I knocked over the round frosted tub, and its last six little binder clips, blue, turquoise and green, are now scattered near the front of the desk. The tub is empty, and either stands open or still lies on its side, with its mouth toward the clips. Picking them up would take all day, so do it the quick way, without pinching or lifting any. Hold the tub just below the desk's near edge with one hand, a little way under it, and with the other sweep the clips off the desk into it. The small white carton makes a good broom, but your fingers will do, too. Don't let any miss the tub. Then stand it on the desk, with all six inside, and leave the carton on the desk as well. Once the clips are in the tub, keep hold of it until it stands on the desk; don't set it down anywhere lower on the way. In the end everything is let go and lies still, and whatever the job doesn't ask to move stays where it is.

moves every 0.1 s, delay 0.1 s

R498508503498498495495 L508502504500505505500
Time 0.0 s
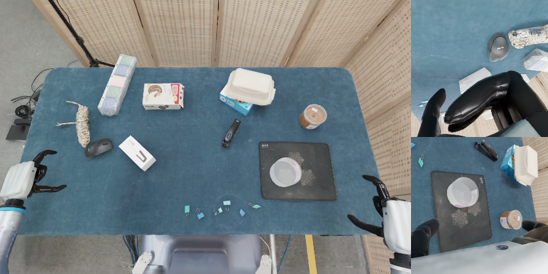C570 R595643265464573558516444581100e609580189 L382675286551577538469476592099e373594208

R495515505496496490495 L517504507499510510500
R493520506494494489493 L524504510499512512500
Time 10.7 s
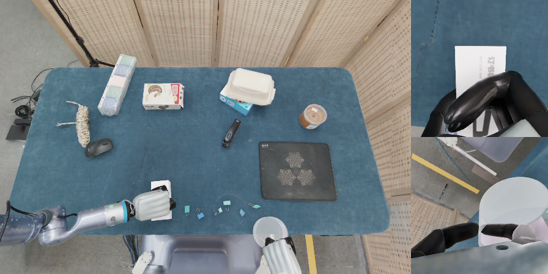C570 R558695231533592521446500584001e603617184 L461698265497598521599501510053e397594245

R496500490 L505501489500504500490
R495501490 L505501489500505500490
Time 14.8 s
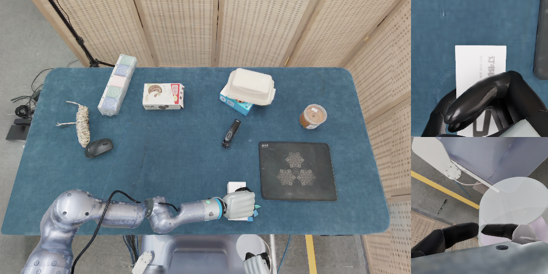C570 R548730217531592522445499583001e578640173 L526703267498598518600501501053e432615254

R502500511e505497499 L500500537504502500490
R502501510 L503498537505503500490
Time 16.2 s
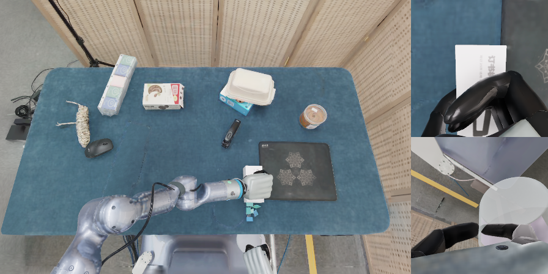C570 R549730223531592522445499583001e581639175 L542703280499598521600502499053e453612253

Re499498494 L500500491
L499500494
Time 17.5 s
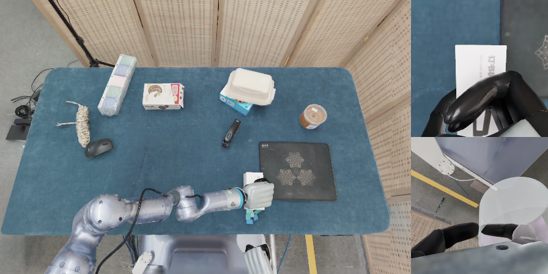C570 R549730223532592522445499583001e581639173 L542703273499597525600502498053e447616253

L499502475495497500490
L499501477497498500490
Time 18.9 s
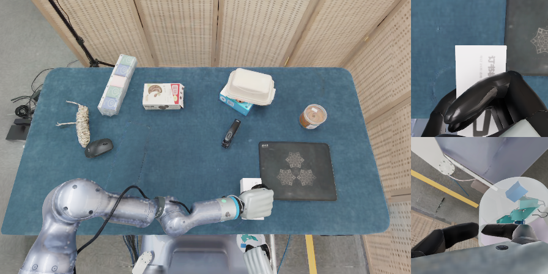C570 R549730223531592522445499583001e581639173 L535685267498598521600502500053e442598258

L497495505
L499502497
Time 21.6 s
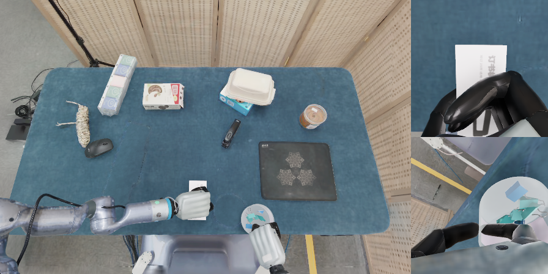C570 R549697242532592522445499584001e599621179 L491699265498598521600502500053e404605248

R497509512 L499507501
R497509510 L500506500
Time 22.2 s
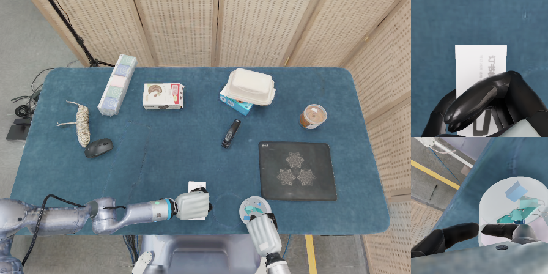C570 R548700248532592522445499584001e598624183 L491702265498598521600502500053e405607248

R498506500 L499504501
R498507500 L500504500
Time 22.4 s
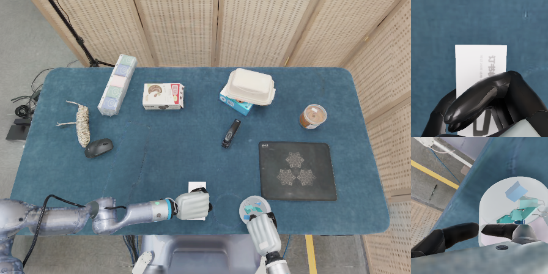C570 R548701248532592522445499584001e598625183 L491703265498598521600502500053e405608248

R498507500 L500504500
R498504500 L500502500
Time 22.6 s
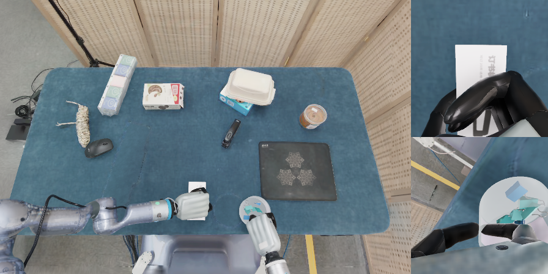C570 R548703248532592522445499584001e598626183 L491703265499598521600502500053e405608248

R498501501
R498500501
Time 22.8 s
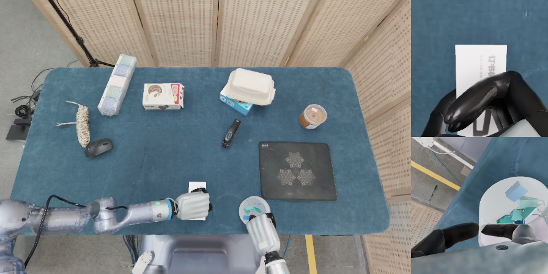C570 R549703248532592522445499584001e598626183 L491704265499598521600501500053e405609248

R498500500
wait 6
R499500500500499500540 L499501500500500500540
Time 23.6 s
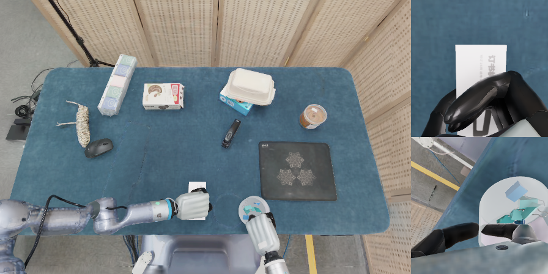C570 R548703248532592522445499583001e598626184 L491704265499598521600502500053e405609248

R500500500500499500540 L500501500500500500540
R501500500500500500527 L500500500500500500532
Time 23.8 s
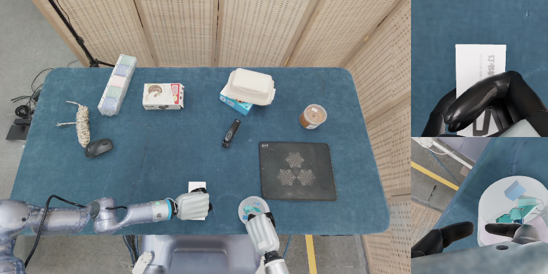C570 R548703248531592522444499583023e598626184 L491704265499598521600501500067e405609248

R501500499500500500510 L500500500499500500509
R500500499500500500506 L500500500500500500505
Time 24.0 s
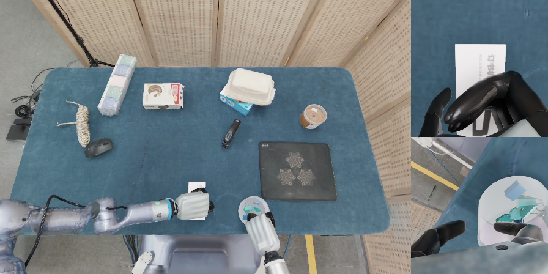C570 R548703248531592522444499583037e598626184 L491704265499598520600501500085e405609248

R501500500
hold
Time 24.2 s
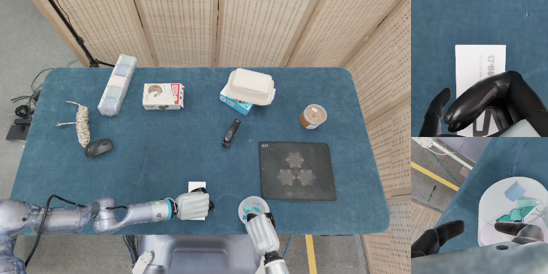C570 R548703248531592522444499583038e598626184 L491704266499598521600502499086e406609248

hold
R500483500 L500483500
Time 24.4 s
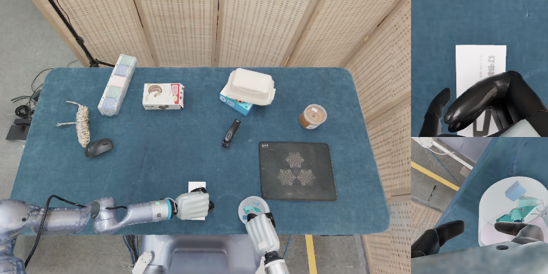C570 R548703248531592522444499583038e598625184 L491704266499598521600502500086e405608248

R500466500 L500467500
R513458497500501500526 L491456503
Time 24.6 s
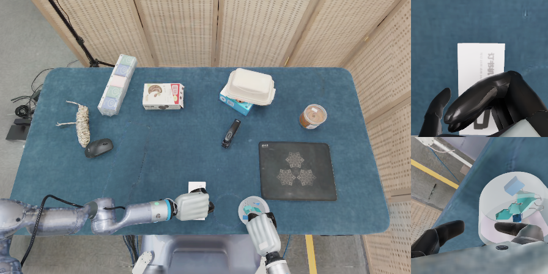C570 R548698248532592523444499583038e599623183 L491699265499598520600501499086e404605248

R528458494499501500526 L480453502
R534465494500500500536 L475459503
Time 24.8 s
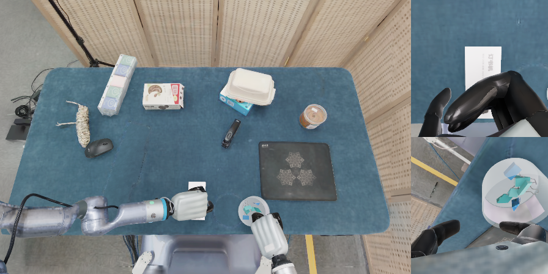C570 R552690248531592522445499583055e603615183 L488690265499598520600501500086e401597248

R532472494500499500527 L475466502
R519485496500499499513 L485482501
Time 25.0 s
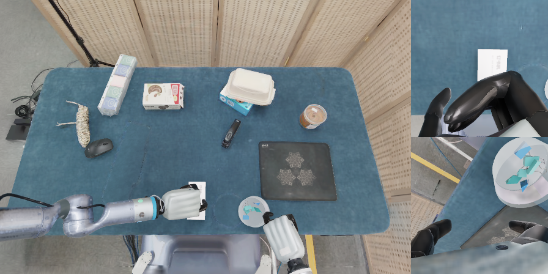C570 R559683246531593521445499584077e607605183 L483682265499598520600501500086e398587246

R505495500501499499505 L497494501
hold
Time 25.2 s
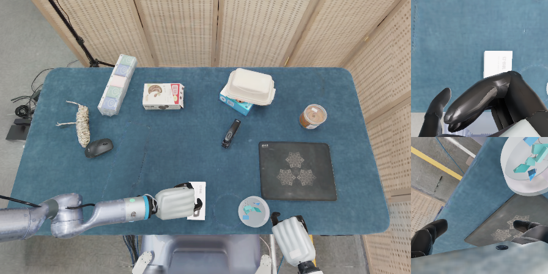C570 R562680246531592522445499583083e608599184 L481679265499598521600501500086e397583245

hold
hold
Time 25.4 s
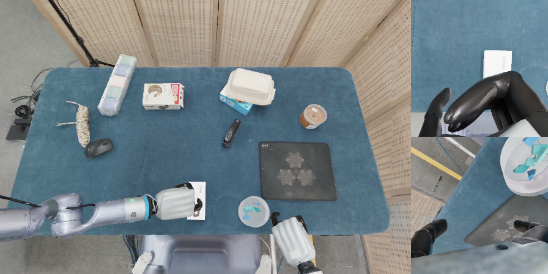C570 R562680246531592522444499583084e608599184 L481679265499598521600501500086e397583245

hold
hold
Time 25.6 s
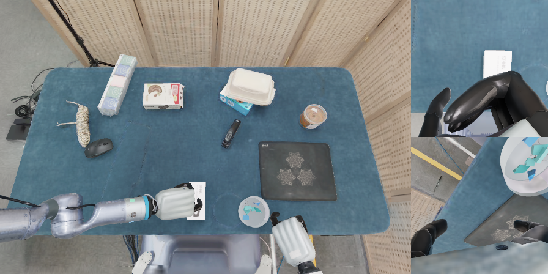C570 R562680246531592522444499583084e608599184 L481679265499598521600501500086e397583245

hold
hold
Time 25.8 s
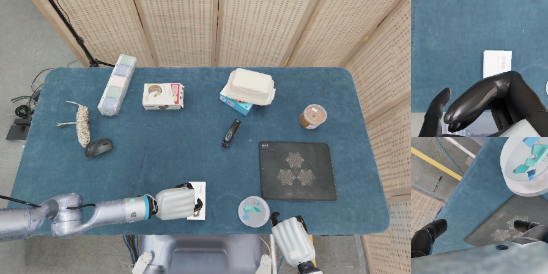C570 R562680246531592522444499583084e608599184 L481679265499598521600501500086e397583245

hold
hold
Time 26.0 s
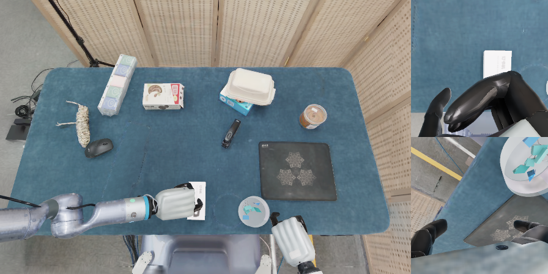C570 R562680246531592522444499583084e608599184 L481679265499598521600501500086e397583245

hold
hold
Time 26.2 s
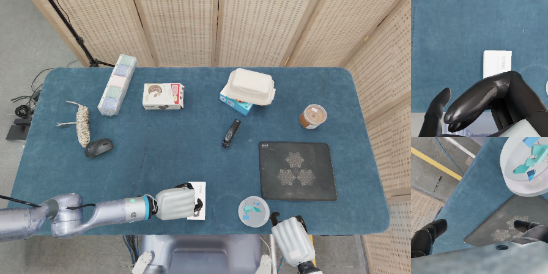C570 R562680246531592522444499583084e608599184 L481679265499598521600501500086e397583245

hold
hold
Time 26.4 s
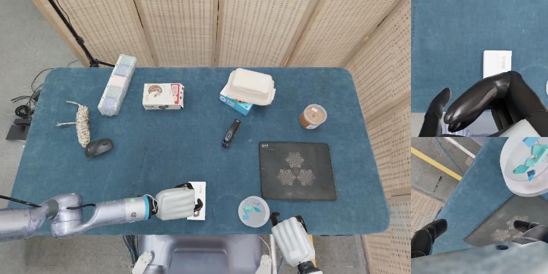C570 R562680246531592522444499583084e608599184 L481679265499598521600501500086e397583245

done
